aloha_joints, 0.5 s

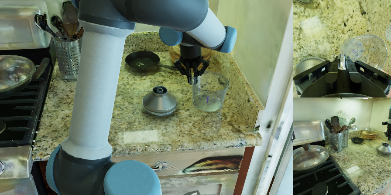R joints -211 -66 100 -126 -98 -11, 567 -229 99, -5 -14 -99, -34 -93 15, 11. Camera -421 -6 763, 80 -4 -60, -5 -100 0
[-3.687, -1.151, 1.750, -2.198, -1.718, -0.197, 0.13]

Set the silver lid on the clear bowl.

[-3.713, -1.189, 1.739, -2.133, -1.637, -0.221, 1.00]
